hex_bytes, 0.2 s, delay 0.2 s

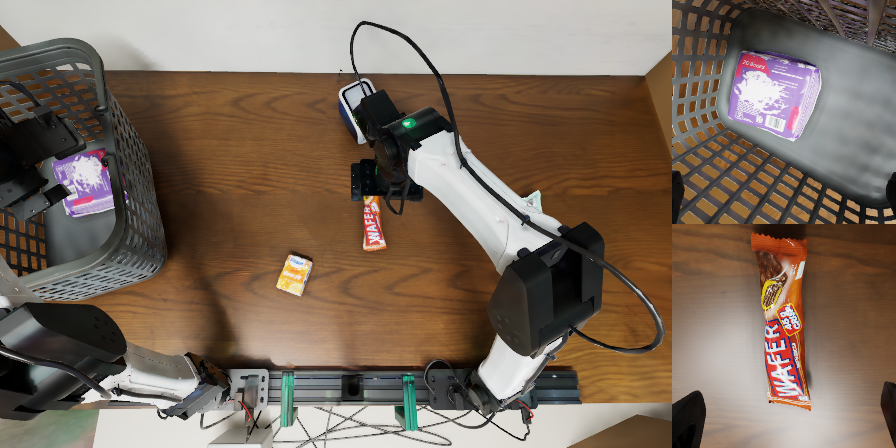R 98 656 298, -2 99 14, 100 2 2, 84. L -443 504 266, -13 91 39, 56 39 -73, 97. Camera 789, 1 94 33, 100 -1 0

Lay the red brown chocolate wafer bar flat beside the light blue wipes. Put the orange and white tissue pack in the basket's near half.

7F980180C80080080020E8D28B571A7EB7E8790002
